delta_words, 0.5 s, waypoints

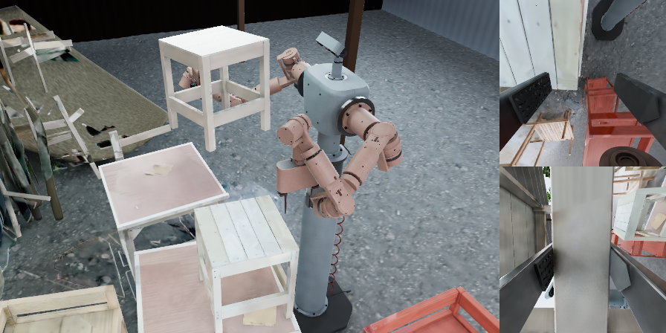R -185 820 1792, 33 -10 -94, 4 100 -9, 52. L 159 966 1172, 1 100 0, 94 -1 35, 82. Camera 1471, 0 56 83, 100 0 0

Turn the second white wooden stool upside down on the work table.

R left 3 up 15 near 10 tipnear 1 ccw 1 close 41 L right 0 tipaway 0
